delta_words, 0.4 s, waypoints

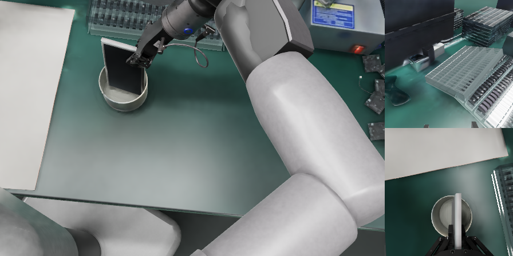R -56 743 337, -50 87 -6, 25 21 95, 9. L -268 707 561, 59 58 56, 68 1 -73, 70. Camera 873, 7 96 27, 100 -7 0

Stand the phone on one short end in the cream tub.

R right 1 down 1 tipaway 0 close 9
